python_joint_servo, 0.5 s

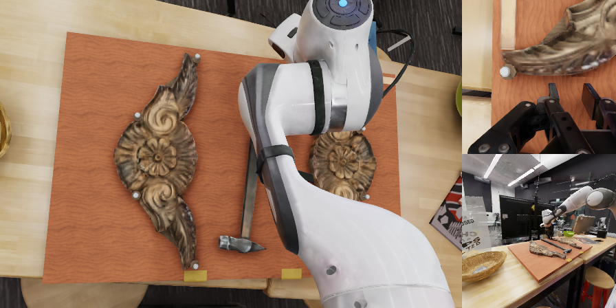R joints 5 22 -14 -94 -14 117 -88, 655 -144 67, -3 -32 -95, -100 7 1, 33. Camera 449 193 732, 12 -24 -96, -5 -97 24
arm.servo_j([0.089, 0.386, -0.236, -1.645, -0.251, 2.037, -1.529])
arm.gripper.move(0.033)

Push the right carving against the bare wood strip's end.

arm.servo_j([0.084, 0.385, -0.244, -1.683, -0.249, 2.079, -1.528])
